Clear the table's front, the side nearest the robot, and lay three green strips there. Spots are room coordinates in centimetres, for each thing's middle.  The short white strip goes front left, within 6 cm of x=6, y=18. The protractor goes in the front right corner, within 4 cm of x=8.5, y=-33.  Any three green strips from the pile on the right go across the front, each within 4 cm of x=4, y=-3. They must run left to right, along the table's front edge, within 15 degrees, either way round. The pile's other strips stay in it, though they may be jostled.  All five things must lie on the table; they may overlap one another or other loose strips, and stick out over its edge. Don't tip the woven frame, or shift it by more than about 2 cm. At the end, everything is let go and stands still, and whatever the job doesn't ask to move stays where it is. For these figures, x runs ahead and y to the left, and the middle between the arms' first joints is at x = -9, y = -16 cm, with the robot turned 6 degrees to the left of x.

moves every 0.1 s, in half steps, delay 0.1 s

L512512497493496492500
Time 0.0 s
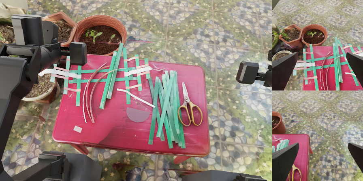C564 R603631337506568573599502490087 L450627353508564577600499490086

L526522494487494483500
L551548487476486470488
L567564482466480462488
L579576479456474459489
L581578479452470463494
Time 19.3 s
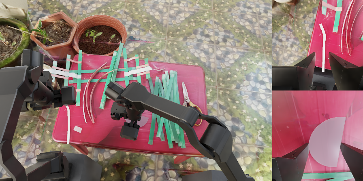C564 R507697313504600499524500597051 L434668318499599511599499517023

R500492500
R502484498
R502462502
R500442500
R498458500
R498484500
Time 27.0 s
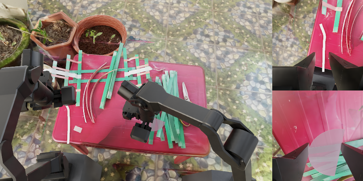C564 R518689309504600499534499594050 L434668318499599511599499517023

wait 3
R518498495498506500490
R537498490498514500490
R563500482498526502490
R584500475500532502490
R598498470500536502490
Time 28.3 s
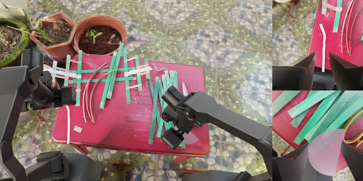C564 R556688299503600497574500567050 L434668318499599511599499517023

R571526478500526500490
R547546487500518500490
R518546493500508500490
R506538498
R498520500500500502514
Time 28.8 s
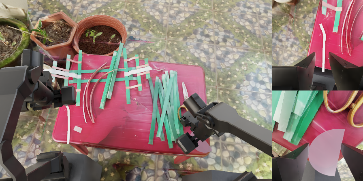C564 R566696295503600496583500556050 L434668318499599511599499517023

R500506500500500502513
R500498502500500500513
hold
hold
hold
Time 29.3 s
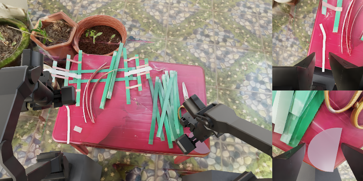C564 R567697295502600496583500556063 L434668318499599511599499517023

hold
R498480500
R498460502
R469448522500516500493
R439450540500532500493
R410470561502546500491
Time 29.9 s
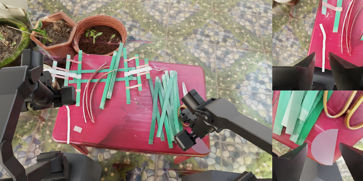C564 R560688299502600496588500547055 L434668318499599511599499517023

R400494568500552500492
R393504574500554500490
R393504572500556500493
R406506564500550500490
R416504555500542500500
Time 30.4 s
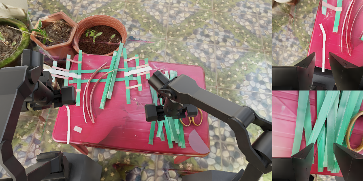C564 R535689316503600496600497503032 L434668318499599511599499517023

R442502538500530500495
R460500526500520500500
R481500513500510500500
R496500506
hold
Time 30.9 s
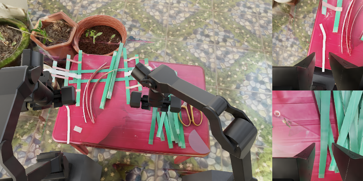C564 R527690323503600496599496487026 L434668318499599511599499517023

hold
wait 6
R500504498
R502508498
R502510498500500498500
R500508498
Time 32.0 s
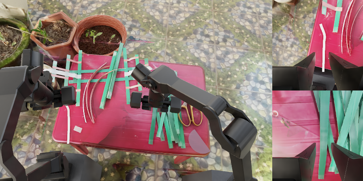C564 R527691322504600496599496487026 L434668318499599511599499517023

R500508498
R502508498498500498500
R502508498
R500508500500502498500
R502508500
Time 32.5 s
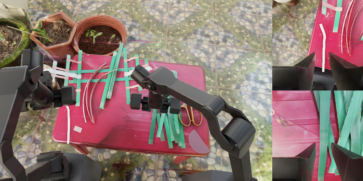C564 R527693322505600495599495487026 L434668318499599511599499517023

R502508500
R502510498500500498500
R500508498
R500508498
R500510500
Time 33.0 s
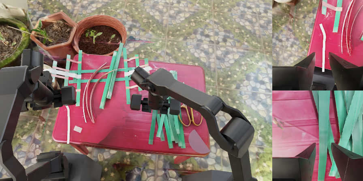C564 R527695322506600496599494487026 L434668318499599511599499517023

R500510500
R502510500
R502506500
R500506500
R500506500
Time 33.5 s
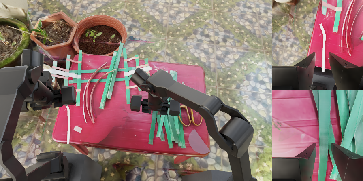C564 R527696322506600496599494487026 L434668318499599511599499517023

R500508500
R500508500
R500508500
R500500500
R500500500
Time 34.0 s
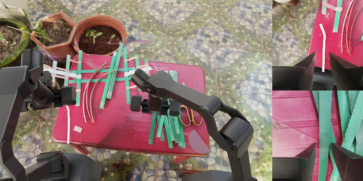C564 R528697322506600496599494487026 L434668318499599511599499517023

hold
hold
R500502500500500500474
R500502500500500500474
R500502500500500500487
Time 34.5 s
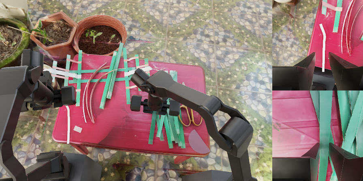C564 R527697322506600496599494487013 L434668318499599511599499517023

R502502498500500500488
R500502498500500500488
R502504498500500500488
R500492500
R500482500
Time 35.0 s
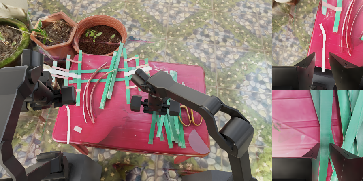C564 R527697322505600496599494487013 L434668318499599511599499517023

R500460500
R498442502
R498458502
R498484502
hold
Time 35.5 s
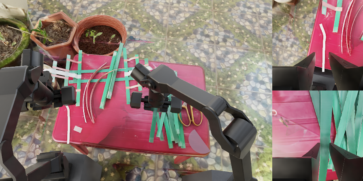C564 R527689322506600496599494487013 L434668318499599511599499517023

hold
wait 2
R493494484500488500490
R484490467500476502490
R469486446500452502490
R460486435500436502490
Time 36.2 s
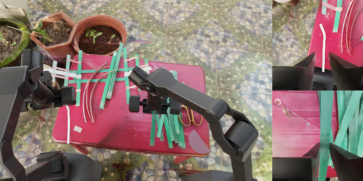C564 R525688317505600497600495502013 L434668318499599511599499517023

R456488437500426502490
R455494445500426502490
R457498453500424502490
R456502459498424502490
R454504465498424500490
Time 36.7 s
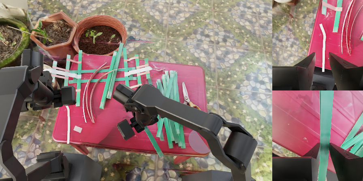C564 R513686303504600498578498563013 L434668318499599511599499517023

R456506465500424500490
R456506467500426500490
R458510469500428500490
R462524474500436500490
R466538474500444500490
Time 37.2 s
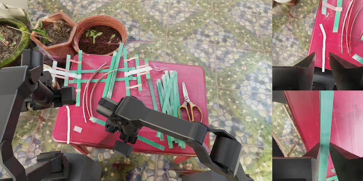C564 R503689295505600498525501597013 L434668318499599511599499517023

R479544483500466500490
R489542491500484500490
R496522498500496500515
R498508500500498500515
R500500502500500500515
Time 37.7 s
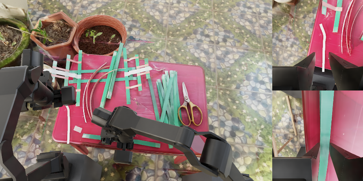C564 R500697292505600498510502599030 L434668318499599511599499517023

hold
hold
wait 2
R500480500
R500460500
R517448513500526500500
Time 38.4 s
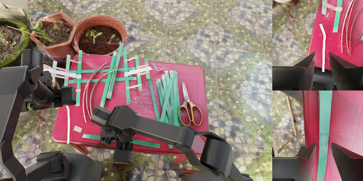C564 R500693293505600498510502599027 L434668318499599511599499517023

R535450524500550500500
R546472533500566500500
R552494533500570500500
R552506533500570500500
R552506535500572500500
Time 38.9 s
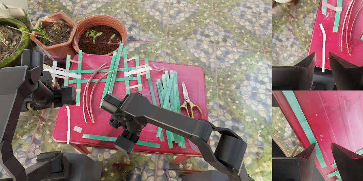C564 R511687300505600497559500581027 L434668318499599511599499517023

R552506535500572500500
R552506533500572500500
R552506533500572500500
R550504535500572500500
R552504535500574500500
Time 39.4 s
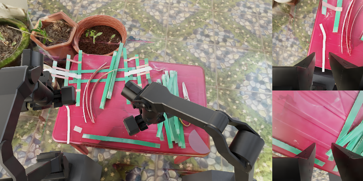C564 R524688309504600496595497531027 L434668318499599511599499517023

R552506533500574500500
R544506529500562500500
R538504526500554500500
R529502518500538500500
R521502511500528500500
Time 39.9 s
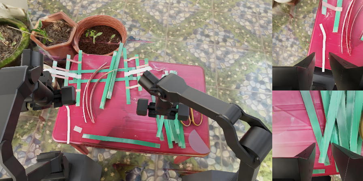C564 R535689316503600496597496478027 L434668318499599511599499517023

R510502507500514500500
hold
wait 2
R498502498
R500508498
R500510498
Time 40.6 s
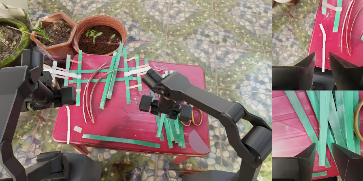C564 R535690316503600496597496474027 L434668318499599511599499517023

R500508498
R500508498
R502510496
R500510496500502498500
R500508498
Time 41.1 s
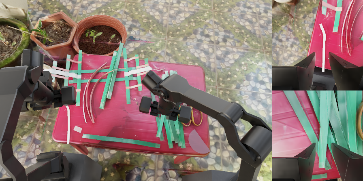C564 R535692315503600496597496474027 L434668318499599511599499517023

R500508496
R502510498
R500510498
R500508498
R502508498
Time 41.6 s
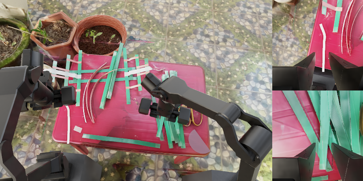C564 R535694315503600496596496474027 L434668318499599511599499517023

R502510498
R502512498
R500510500
R500506500
R500508498
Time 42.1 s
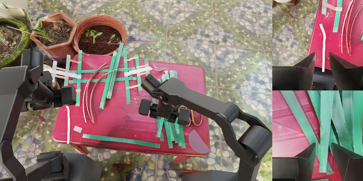C564 R535696315503600496596496474027 L434668318499599511599499517023

R500510500
R502508500
R502508500
R502510498
R500500500
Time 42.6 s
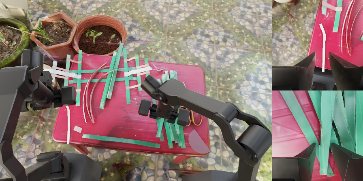C564 R535697315503600496596496474027 L434668318499599511599499517023

R500500500
hold
hold
R500502500500500500473
R500502500500500500473
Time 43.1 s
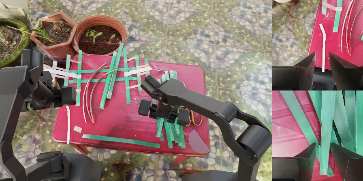C564 R535697315503600496596496474014 L434668318499599511599499517023

R500502498500500500487
R502502498500500500489
R502502498500500500489
R502502500500500500489
R502492500
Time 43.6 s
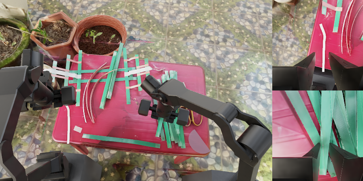C564 R534697315503600497596497474012 L434668318499599511599499517023

R502484498
R500460502
R498442502
R498458502
R498484502
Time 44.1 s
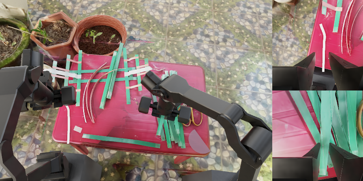C564 R535689315503600496596496474012 L434668318499599511599499517023

hold
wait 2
R495494492500490500490
R491492479500478500490
R482488467500456500490
R479488459500442500490
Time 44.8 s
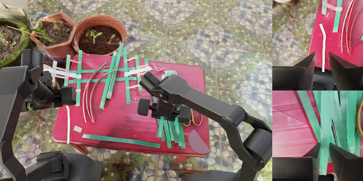C564 R533688312503600496599496488012 L434668318499599511599499517023

R472490460500432502490
R472494462500428500490
R470496468500428500490
R470498472500428500490
R467502476500428500490
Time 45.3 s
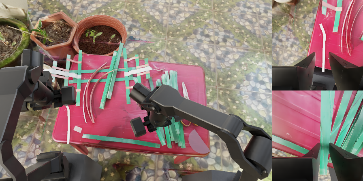C564 R526686303504600497588498548012 L434668318499599511599499517023

R469504478500428500490
R469504482500430500490
R469504482500430500490
R471510484500434500490
R471514482500436500490
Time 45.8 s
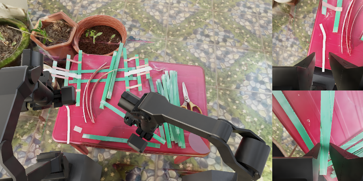C564 R518688298504600497544500590012 L434668318499599511599499517023

R475522484500444500490
R475530486500450500490
R483536491500468500490
R490536493500482500490
R496520498500494500516
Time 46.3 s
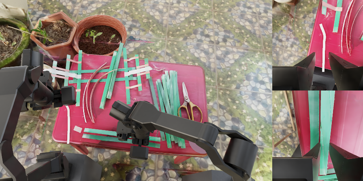C564 R513695295504600498511502599012 L434668318499599511599499517023

R498506498500498500516
R500500500500500500515
hold
hold
hold
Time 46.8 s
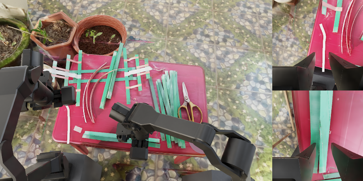C564 R513696295504600498510502600027 L434668318499599511599499517023

hold
R500478502
R500458502
R518448525500526502500
R539452546500550502500
R552476565500568500500
R554498569500572500500
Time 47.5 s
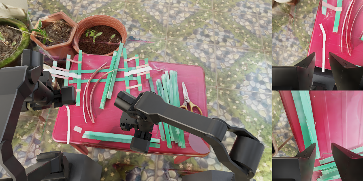C564 R519686303504600497537501593027 L434668318499599511599499517023

R556510572500572500500
R558510572500574500500
R558510572500574500500
R556510572500574500500
R548508563500566500500
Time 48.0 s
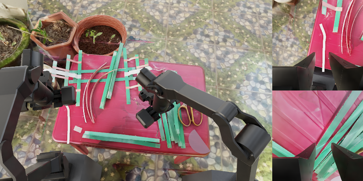C564 R533689321503600497585499552027 L434668318499599511599499517023

R543506557500558500500
R530506538500540500500
R520504527500528502500
R509502513500512500500
R502500504
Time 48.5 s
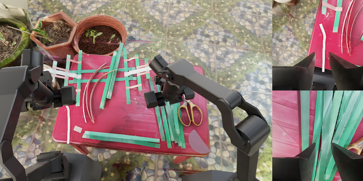C564 R540690330503600496598498522027 L434668318499599511599499517023

hold
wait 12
R500502504
R500502506
R500504508
R499504510
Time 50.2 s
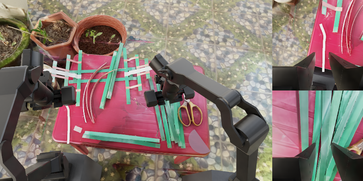C564 R540690331503600496598498522027 L434668318499599511599499517023

R498502506
R498500508
R500502508
R499504510
R500504508
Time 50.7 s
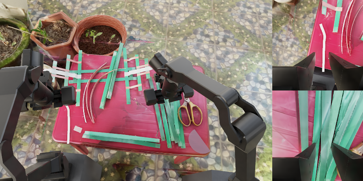C564 R540691333503600496598498521027 L434668318499599511599499517023

R500502506
R498502508
R500502508
R500502508
R500502508
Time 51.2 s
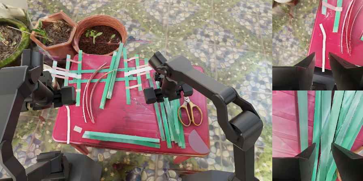C564 R539692334503600496598498521027 L434668318499599511599499517023

R500504508
R500502508
R500502508
R499504510
R500504508
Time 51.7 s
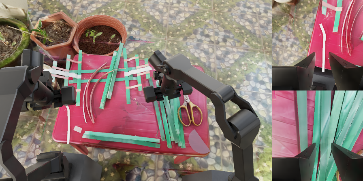C564 R539693336503600496598498521027 L434668318499599511599499517023

R498502506500500498500
R498502506
R500502508
R499502510
R499504510
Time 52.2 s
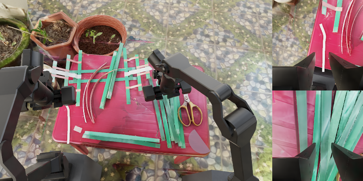C564 R539694338503600496598498521027 L434668318499599511599499517023

R500504506
R500504502
R500506502
R502508500
R500508502
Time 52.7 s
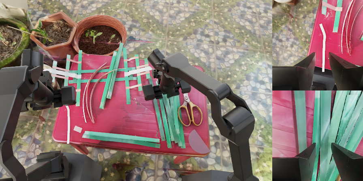C564 R539695339503600496598498521027 L434668318499599511599499517023

R500506500
R500506500
R500508500
R500508498
R500500500
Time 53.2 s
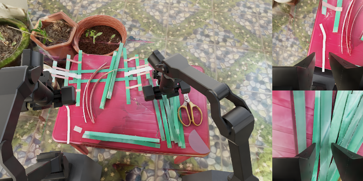C564 R539696339503600497598498521027 L434668318499599511599499517023

hold
hold
hold
R500502500500500500474
R500500500500500500474
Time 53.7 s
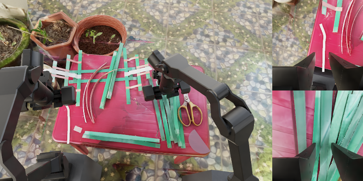C564 R539697339503600496598498521013 L434668318499599511599499517023

R500500500500500500488
R500500500500500500490
R500500500500500500490
R500500500500500500490
R500492500
R500482500
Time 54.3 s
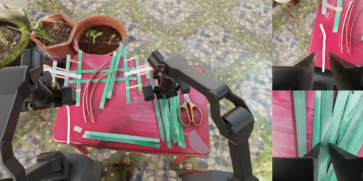C564 R538696339503600496598498521011 L434668318499599511599499517023

R500460500
R500442500
R498460502
R500484502
hold
